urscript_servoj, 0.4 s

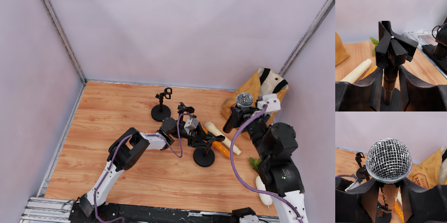R joints 14 54 74 -22 -2 1, 310 -223 439, 96 27 -3, 27 -96 1, 36. L joints -42 137 84 74 65 -23, 305 -174 164, -30 -94 16, -95 31 6, 26. Camera -102 1 1002, 56 2 -83, 8 -100 2
servoj([0.2499, 0.9511, 1.2942, -0.3789, -0.0319, 0.0121]) # right
rq_move(154) # right
servoj([-0.7319, 2.3998, 1.4676, 1.2971, 1.1325, -0.3973]) # left
rq_move(182) # left

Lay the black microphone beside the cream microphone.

servoj([0.2337, 0.9618, 1.2982, -0.3752, -0.0541, 0.0109]) # right
rq_move(206) # right
servoj([-0.7291, 2.3970, 1.4687, 1.3278, 1.1051, -0.3642]) # left
rq_move(98) # left
